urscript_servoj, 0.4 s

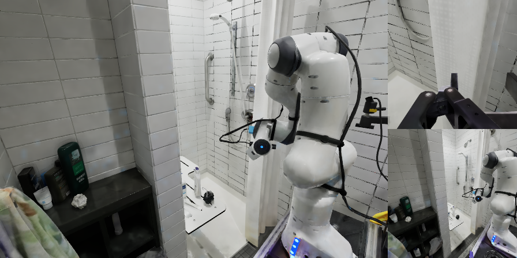R joints -17 7 -24 -150 -147 134 -11, 359 -418 145, 36 -85 -38, -92 -39 -1, 64. Camera -84 602 639, 67 -66 -34, -71 -70 -4
servoj([-0.2899, 0.1216, -0.4263, -2.6249, -2.5742, 2.3371, -0.1836])
rq_move(70)

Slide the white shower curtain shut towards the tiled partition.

servoj([-0.3185, 0.1948, -0.4360, -2.5220, -2.6102, 2.3881, -0.1644])
rq_move(69)
